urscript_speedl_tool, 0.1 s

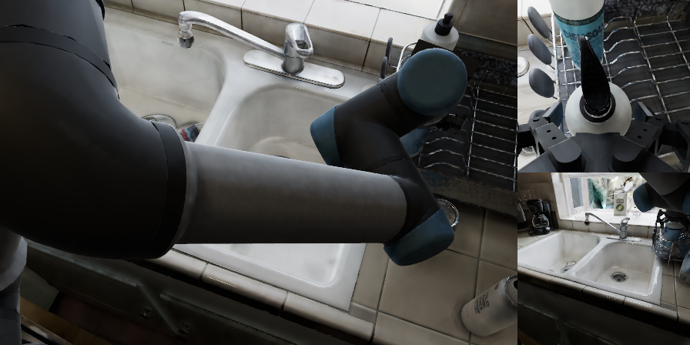R 284 611 500, 28 82 50, 87 0 -50, 84. Camera 758, 0 85 53, 100 0 0

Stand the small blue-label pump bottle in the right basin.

speedl(in_tool([0.004, 0.002, 0.000, 0.01, 0.03, 0.01]), a=5)
rq_move(127)
